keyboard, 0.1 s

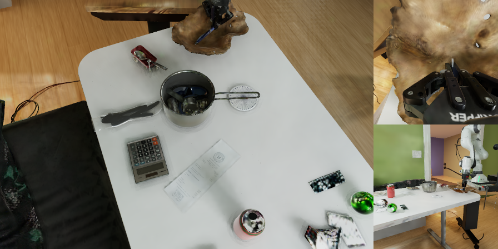R 118 786 851, -4 100 -3, 76 1 -65, 10. Camera 823, 1 89 46, 100 -1 0

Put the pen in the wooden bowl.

> x7
